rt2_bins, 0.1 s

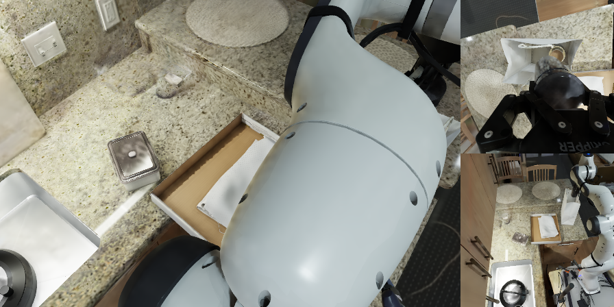R 670 -82 359, 20 -8 -98, -92 33 -21, 68. Camera 108 -24 804, 53 29 -80, 49 -87 0

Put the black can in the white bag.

0 133 126 121 129 129 128 174
